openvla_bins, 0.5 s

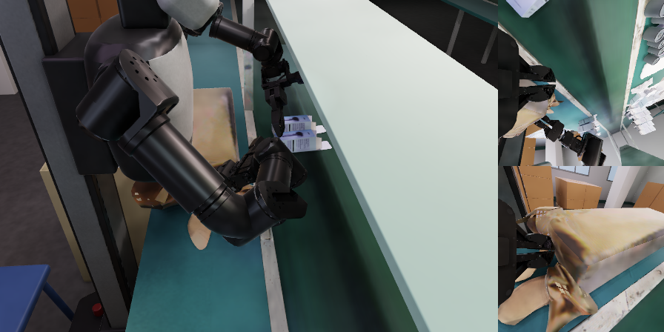R -126 67 1177, -56 26 79, 69 68 26, 0. L 105 -111 1300, 6 96 -27, -44 -22 -87, 3. Camera 818, 0 -81 -58

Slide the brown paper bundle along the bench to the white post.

126 126 131 129 127 126 6 128 128 128 128 128 128 9
